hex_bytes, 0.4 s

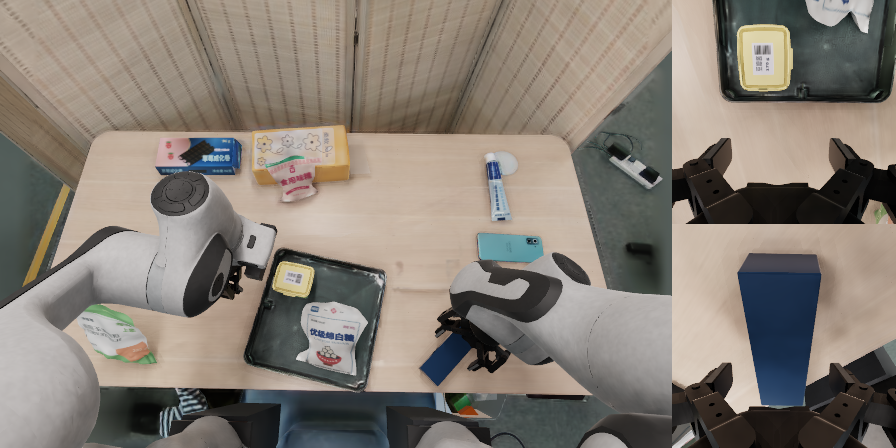R 250 865 64, -34 89 -30, 68 1 -74, 85. L -192 733 213, 1 100 0, -23 0 -97, 85. Camera 913, -1 92 39, 100 1 0

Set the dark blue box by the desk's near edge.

7C57623A87F37F4801002800800800800800800017
